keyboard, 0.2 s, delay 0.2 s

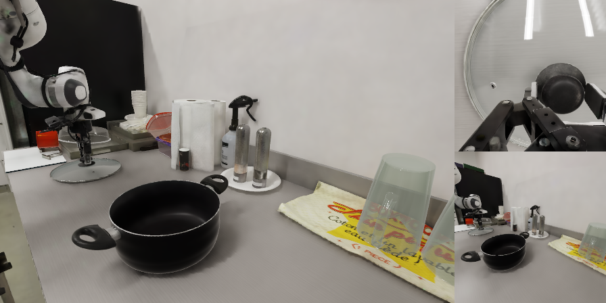R -538 340 890, 0 100 0, -65 0 76, 53. Camera 387, 1 31 95, 100 -4 0

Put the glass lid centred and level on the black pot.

> x48
